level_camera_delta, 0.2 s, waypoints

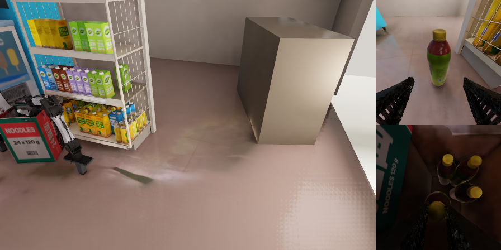R -1212 899 1431, -53 83 -13, -11 9 99, 30. L -1378 1005 1827, 51 38 77, 83 0 -55, 93. Camera 1074, 0 53 85, 100 0 0

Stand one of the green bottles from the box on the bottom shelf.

R505426499506505522494 L500500500500500500501
